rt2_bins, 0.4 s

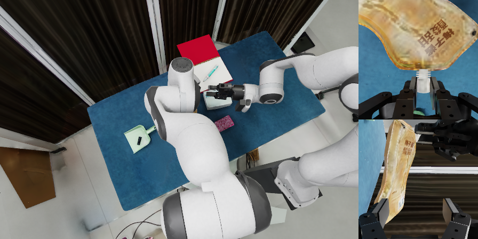R 509 -23 174, 46 89 0, 0 0 100, 62. L 496 154 190, -3 8 -100, -96 -27 1, 15. Camera 169 281 1135, 27 -11 -96, -40 -92 0

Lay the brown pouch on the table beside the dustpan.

0 136 141 104 128 128 128 56 128 128 128 128 128 128 255
